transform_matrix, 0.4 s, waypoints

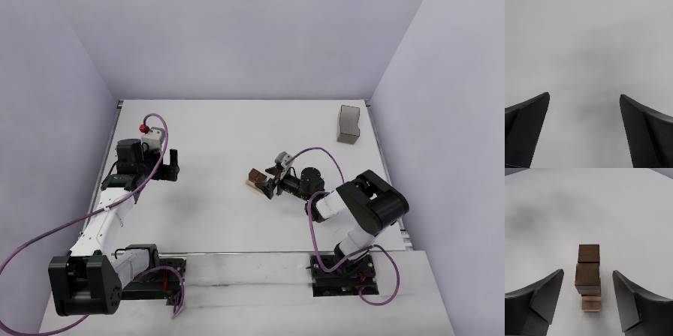R 292 -56 96, 55 82 -15, 83 -56 -2, 66. L 306 277 154, 76 -20 -61, -22 -97 5, 91. Camera -177 15 940, 51 -4 -86, -2 -100 3
right matrix: 0.105 0.828 0.551 0.292 0.112 -0.561 0.820 -0.056 0.988 -0.024 -0.151 0.096; gripper: 0.066
left matrix: 0.606 -0.224 0.763 0.306 -0.102 -0.973 -0.205 0.277 0.789 0.046 -0.613 0.154; gripper: 0.091

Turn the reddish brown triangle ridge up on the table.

right matrix: 0.423 0.732 0.534 0.279 0.254 -0.661 0.706 -0.078 0.870 -0.163 -0.465 0.097
left matrix: 0.605 -0.224 0.764 0.306 -0.102 -0.974 -0.205 0.277 0.790 0.046 -0.612 0.154
